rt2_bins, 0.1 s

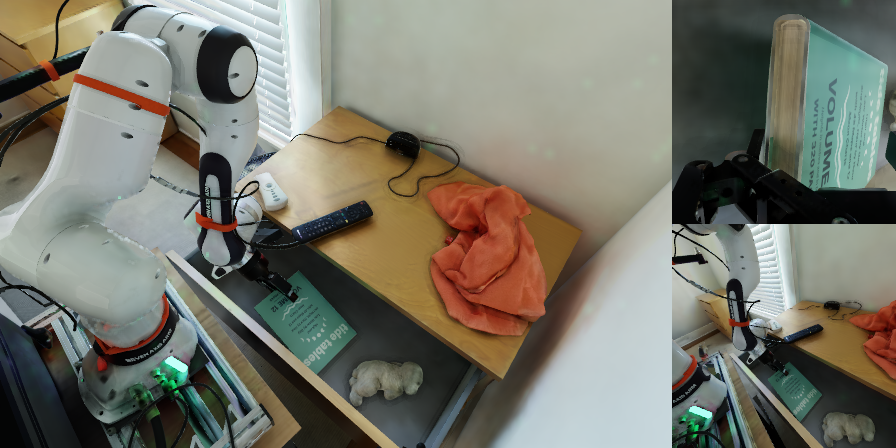R 293 -9 -155, 25 -62 -74, 9 -75 66, 85. Camera 72 -433 807, 40 43 -80, 74 -67 1

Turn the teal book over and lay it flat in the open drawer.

0 127 135 127 134 128 128 0
